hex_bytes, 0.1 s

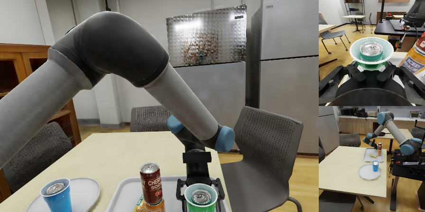R 79 445 452, -10 50 -86, -99 0 12, 85. Camera 503, -2 24 97, 99 10 0

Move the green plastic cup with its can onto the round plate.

82F8007E68008008001C4
